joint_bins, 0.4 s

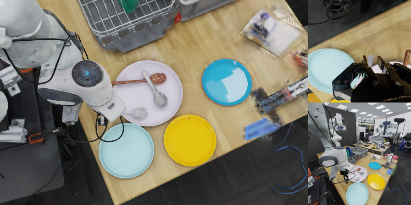R joints -14 24 1 -156 6 181 -4, 359 -86 46, 0 1 -100, 24 97 0, 35. Camera 440 -396 1073, 7 28 -96, 97 -25 0

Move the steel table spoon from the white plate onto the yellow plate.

129 128 127 128 130 128 127 0
